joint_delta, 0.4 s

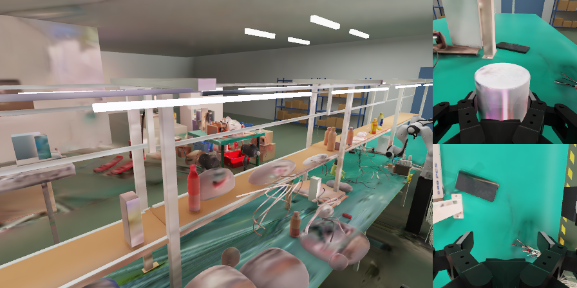R joints 0 -40 0 -152 0 113 46, 341 -309 311, 2 0 -100, -100 2 -2, 85. L joints 11 29 -23 -135 -96 123 117, 450 14 79, 9 -94 -33, -99 -10 1, 56. Camera -288 3945 1160, 73 -63 -27, -66 -75 0

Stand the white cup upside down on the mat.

L508636503573451472590460
